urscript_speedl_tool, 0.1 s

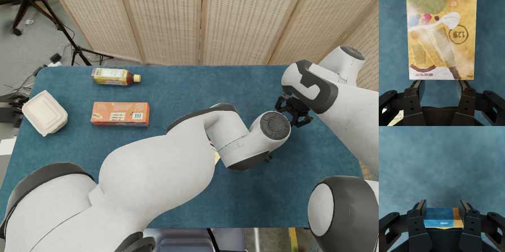R 360 765 331, -19 97 -17, 66 0 -75, 47. L 223 770 215, 10 99 11, 66 1 -75, 47. Camera 852, 0 93 37, 100 0 0

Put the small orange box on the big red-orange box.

speedl(in_tool([-0.085, -0.091, 0.013, 0.05, 0.00, 0.21]), a=5) # right
rq_move(114) # right
speedl(in_tool([-0.080, -0.126, -0.024, -0.03, 0.00, 0.21]), a=5) # left
rq_move(114) # left
